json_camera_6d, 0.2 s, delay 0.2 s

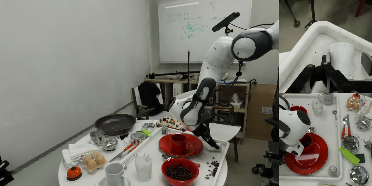R 425 292 1023, 73 67 7, -9 20 -97, 57. Camera 607, -5 -96 -26
{"arm": {"position": [0.425, 0.292, 1.023], "rotation": [0.672, -0.709, -0.214, -0.095, 0.204, -0.974], "gripper": 0.057}}

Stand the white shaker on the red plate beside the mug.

{"arm": {"position": [0.424, 0.297, 1.045], "rotation": [0.618, -0.746, -0.248, -0.072, 0.260, -0.963], "gripper": 0.056}}
